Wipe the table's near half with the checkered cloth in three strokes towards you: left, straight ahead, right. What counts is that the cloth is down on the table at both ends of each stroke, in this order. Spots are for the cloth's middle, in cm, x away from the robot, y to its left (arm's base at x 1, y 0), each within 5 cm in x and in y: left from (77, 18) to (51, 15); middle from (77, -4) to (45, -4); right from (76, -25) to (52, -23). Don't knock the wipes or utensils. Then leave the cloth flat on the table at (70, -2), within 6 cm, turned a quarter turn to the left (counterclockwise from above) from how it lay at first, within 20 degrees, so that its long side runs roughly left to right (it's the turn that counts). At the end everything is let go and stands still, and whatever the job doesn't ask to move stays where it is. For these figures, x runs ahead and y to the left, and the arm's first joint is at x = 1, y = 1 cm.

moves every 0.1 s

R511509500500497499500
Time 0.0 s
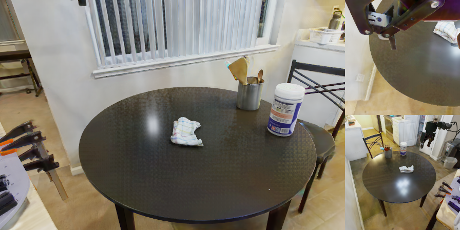C529 R427498424484598515441478578088e362409322

R522517500500493498500
R543534501501487496500
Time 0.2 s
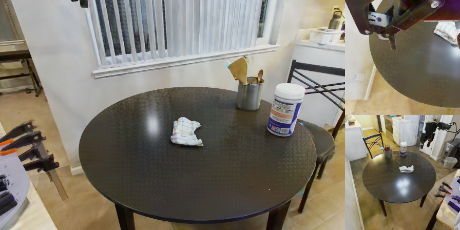C529 R428499424484598515440478577088e363409323

R561548501501482494500
R573559501501478494500
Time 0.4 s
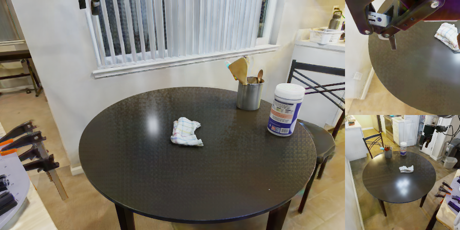C529 R436507423486598515432480570088e368409328

R578564502500476493500
R579564504500475493500
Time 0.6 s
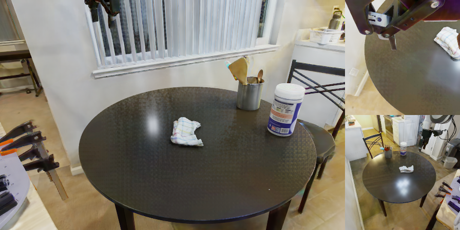C529 R446517423487598514424481562088e375409334

R579563507500475493500
R578563509500475493500
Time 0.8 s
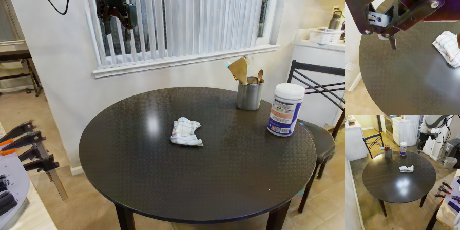C529 R454524423489598513418483555088e381410340

R577563509500475493500
R576566510501475492500
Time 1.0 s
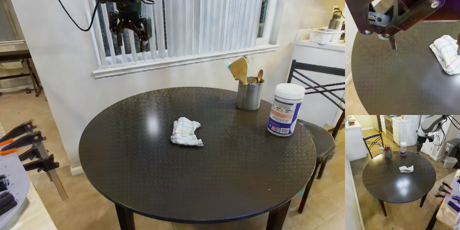C529 R466536423491599511410487543088e390414349

R575567510501475493500
R572570511502475493500
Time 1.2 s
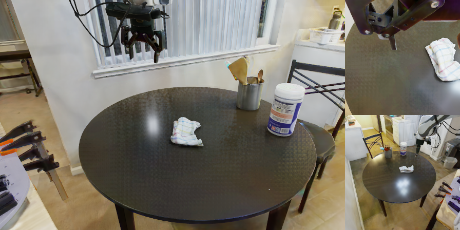C529 R476546423494599510406491532088e398419355

R569572513502476493500
R565576515503476493500
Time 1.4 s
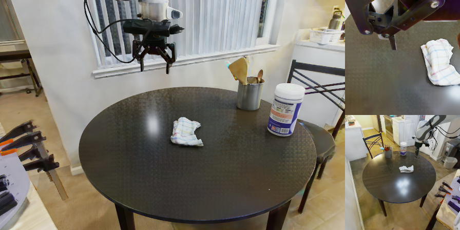C529 R483554423495599510403493523088e404423360

R560579517503476494500
R551579518503480495500
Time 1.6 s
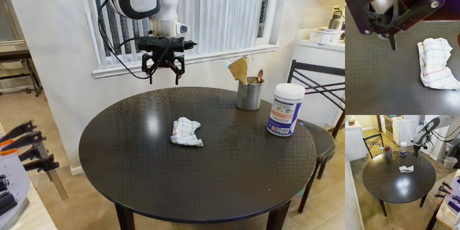C529 R492568424498600509400497509088e414433365

R544578519503484496500
R533566518503490497500
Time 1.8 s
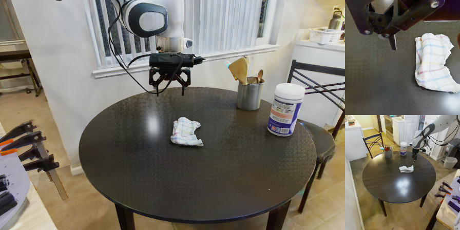C529 R496580425498600509400498502088e420441369

R525553517503494498500
R518531515503496498500
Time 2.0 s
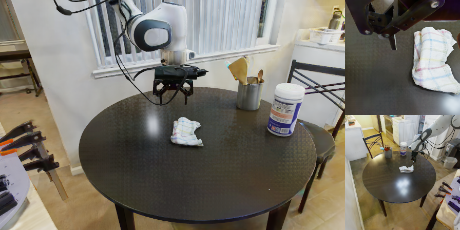C529 R498588426499600509400499499088e424447371

R514513512503498499500
R512501510503498499500
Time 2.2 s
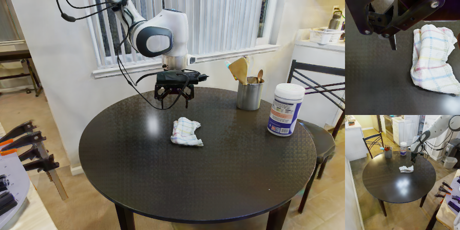C529 R499591427499600510400499499088e426450372

R510495508503499499500
R508495506
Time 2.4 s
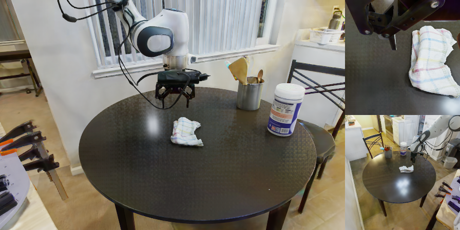C529 R500591428499599510400499499088e426450372

R507496505
R505497504
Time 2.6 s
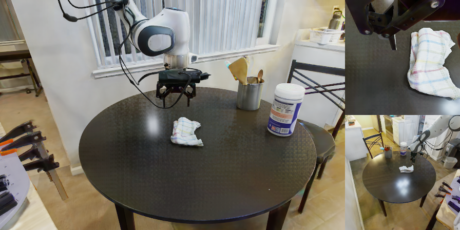C529 R501590428500599511400500498088e426450372

R503499502
hold
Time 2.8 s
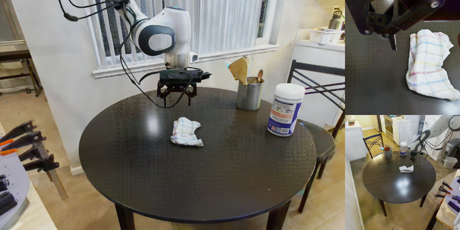C529 R502590428500599512400500498088e426450372

hold
hold
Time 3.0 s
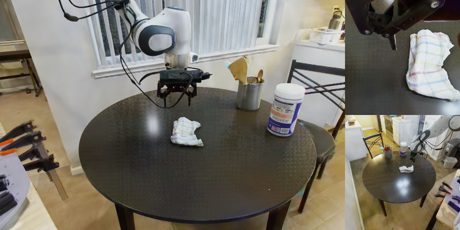C529 R502590429499599512400500498088e427451371

hold
hold
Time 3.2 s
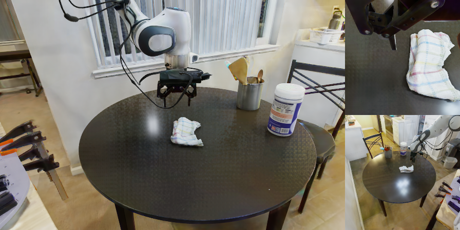C529 R501590429499599512400500498088e427451372

hold
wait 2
R498515501500500495460
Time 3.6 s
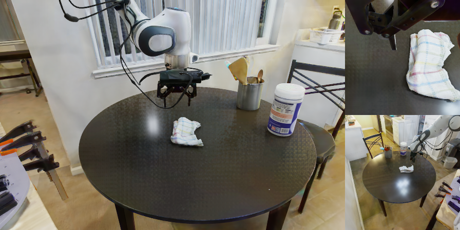C529 R502590429500599512400500498086e427451372

R496529501500501491460
R492551502500502486462
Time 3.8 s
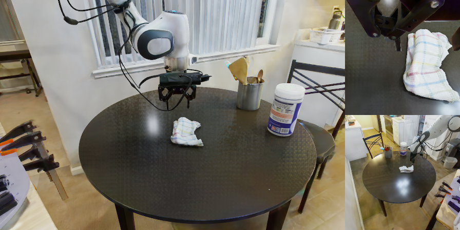C529 R502594429504599513400504498070e427453373

R487566501499503483471
R489568501499503484481
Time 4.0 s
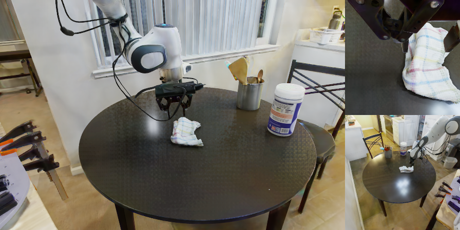C529 R500603430512598514401512498050e427458377

R493563500498504486491
R501548501499503491500
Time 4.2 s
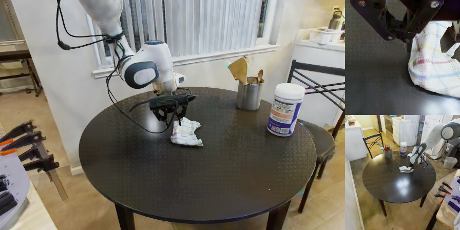C529 R498614430517598513402518498045e427465381

R509534502499503494500
R514522504500503496500
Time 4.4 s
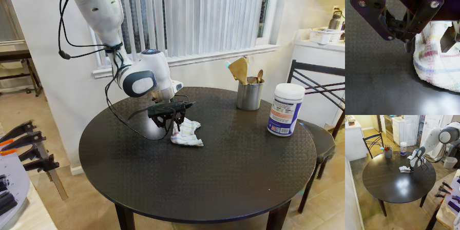C529 R498620430519597512402519499045e427470383

R515515504500503497500
R513514504500503497500
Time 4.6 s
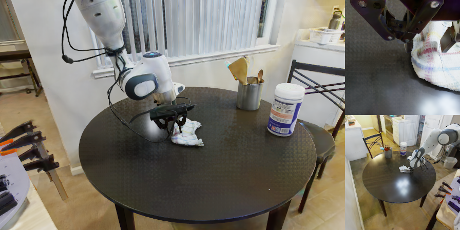C529 R499622431520597513402520499045e428473383

R510516504500502498500
R507515502500502498460
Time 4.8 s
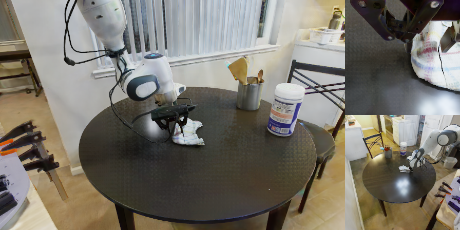C529 R500622431521597513402521499045e428474383

R505513501500502499460
R502511500499502499460
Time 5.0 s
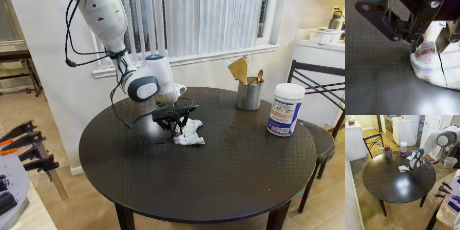C529 R501623432521597513402522499032e428476383

R501510499499502499468
R497510496499502500478
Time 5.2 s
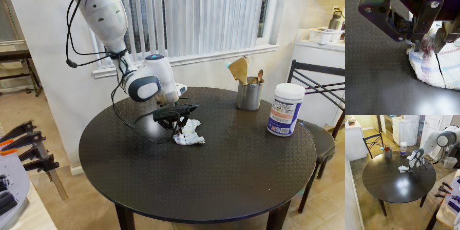C529 R502623432522597514402522499023e429476383

R497509496499502500478
R497503496499502500478
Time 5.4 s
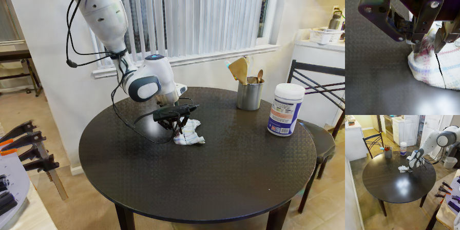C529 R502623432522597514402522499023e429476383

R497497496
R497493496
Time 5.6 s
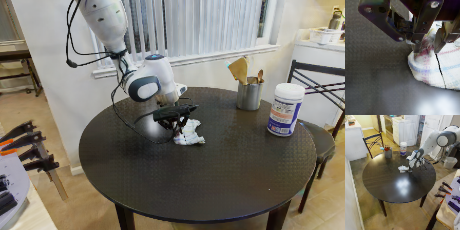C529 R502623432522597514402522499023e429476383

R497489496
R497489496
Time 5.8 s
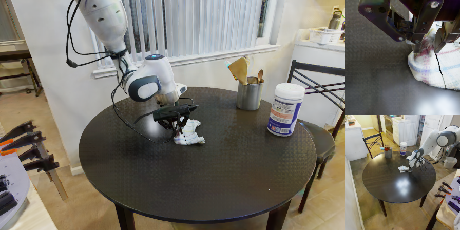C529 R503623432522597514403522500023e429476383

R496490496
R496490495
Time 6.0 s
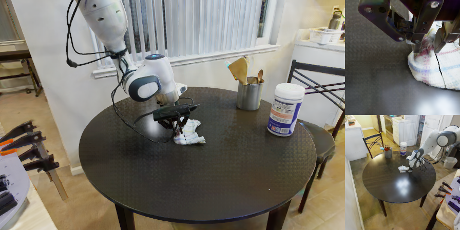C529 R503623433522597514403522500023e429476383

R496491495
R496491495
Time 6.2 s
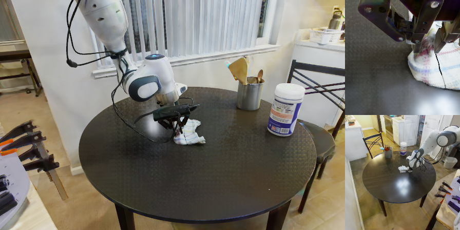C529 R503622433522597514403522500022e429476383

R496491495
R495491495
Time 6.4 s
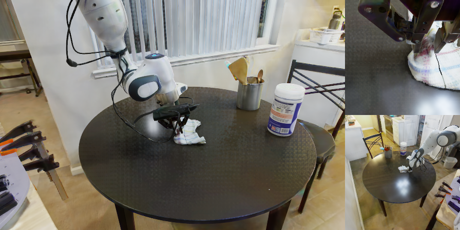C529 R503622432522597514403522501022e428475383

R495493495
R496495497
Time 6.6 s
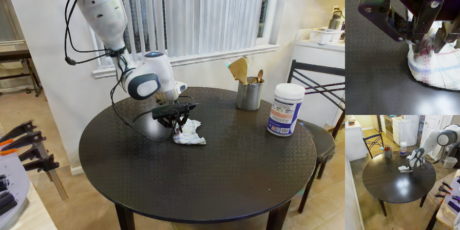C529 R502620432522597513403522501022e428474383

R497498498
hold
